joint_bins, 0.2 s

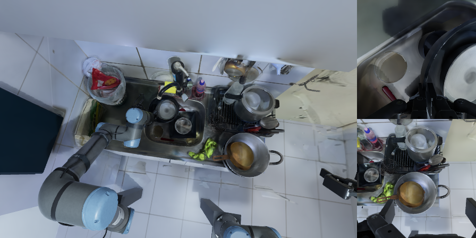R joints -85 -67 -65 -108 89 2, 323 -471 804, 49 2 -87, 4 -100 -1, 88. L joints -92 -107 -117 -31 82 -62, 563 166 206, 25 -16 -96, 81 -51 29, 6. Camera 255 -40 1312, 29 4 -96, 15 -99 0

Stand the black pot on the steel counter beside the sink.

128 128 128 128 128 128 255 141 135 120 127 125 141 0
